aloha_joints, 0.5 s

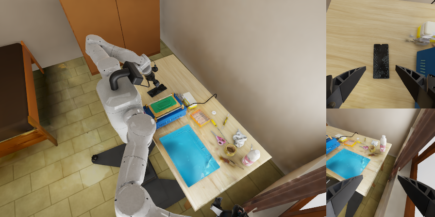R joints -16 35 4 -76 56 5 74, 211 -621 254, 63 32 -71, 45 -89 0, 89. L joints -3 7 24 -138 -131 27 61, 302 318 103, 34 7 -94, 19 -98 0, 89. Camera -88 -580 1108, 27 52 -81, 89 -46 0
[-0.053, 0.118, 0.427, -2.401, -2.287, 0.464, 1.066, 0.99, -0.273, 0.605, 0.068, -1.325, 0.983, 0.085, 1.298, 0.99]

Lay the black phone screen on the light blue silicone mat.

[0.081, -0.103, 0.568, -2.178, -2.118, 0.262, 0.868, 1.00, -0.273, 0.605, 0.068, -1.325, 0.983, 0.085, 1.298, 0.99]
